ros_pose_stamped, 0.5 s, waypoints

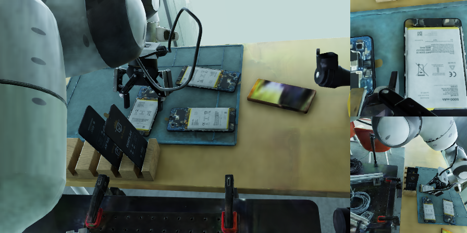R 582 124 13, -57 6 -82, 9 100 0, 88. Camera -4 -198 714, 61 25 -75, 17 -97 -19
pose: {position: {x: 0.5823, y: 0.1243, z: 0.0126}, orientation: {x: -0.042, y: -0.953, z: -0.016, w: 0.301}}
gripper: {position: 0.0882}

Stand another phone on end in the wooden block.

pose: {position: {x: 0.5816, y: 0.1237, z: 0.0120}, orientation: {x: -0.042, y: -0.953, z: -0.014, w: 0.301}}
gripper: {position: 0.0483}
